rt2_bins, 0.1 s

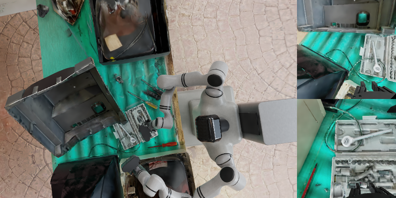R 344 -11 43, 26 8 -96, 35 -94 1, 27. L 467 158 220, 36 -22 -91, -84 -50 -21, 21. Camera 319 -102 1511, 0 -6 -100, -99 13 -1

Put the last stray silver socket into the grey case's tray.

0 128 128 128 128 128 128 113 128 128 128 128 128 128 174
